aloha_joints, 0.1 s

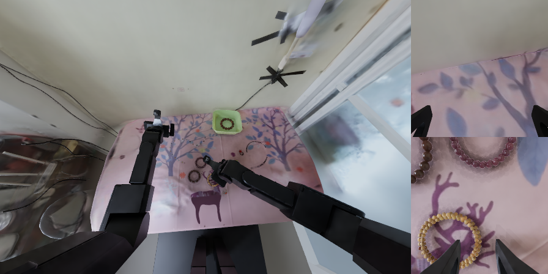R joints -9 24 62 -104 -19 -6 72, 344 -35 25, 15 21 -97, 82 -57 0, 33. L joints 5 -8 -1 85 -1 -1 -33, 602 262 85, 84 7 -54, -2 -99 -15, 99. Torso joints 144. Base. Camera 218 25 612, 50 0 -87, 0 -100 0
[0.087, -0.142, -0.011, 1.485, -0.012, -0.018, -0.581, 0.99, -0.151, 0.417, 1.074, -1.812, -0.336, -0.107, 1.251, 0.33, 0.144, 0.000, 0.000, 0.000]

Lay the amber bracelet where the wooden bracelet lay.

[0.087, -0.142, -0.011, 1.485, -0.012, -0.018, -0.581, 0.99, -0.151, 0.417, 1.078, -1.793, -0.333, -0.104, 1.233, 0.34, 0.144, 0.000, 0.000, 0.000]
